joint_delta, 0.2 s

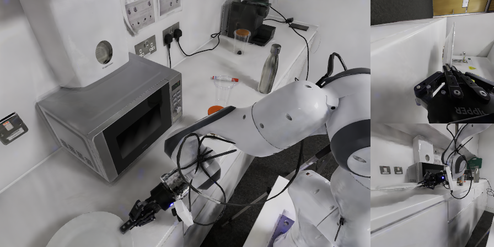R joints 66 -2 -48 -148 111 119 -58, 451 325 74, 27 93 -24, 7 22 97, 5. Camera 149 442 769, 42 -57 -70, -81 -58 -1

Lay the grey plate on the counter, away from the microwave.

R526553524548523556528495
